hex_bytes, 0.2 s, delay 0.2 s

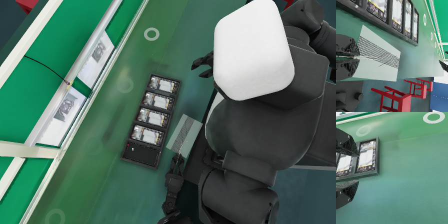R 142 808 426, -52 85 6, 77 50 -40, 48. L 57 946 25, 22 44 87, 97 0 -24, 5. Camera 959, 0 97 26, 100 0 0

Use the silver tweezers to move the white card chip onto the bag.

80080080080080080078C8307FD7E2800800800F3C
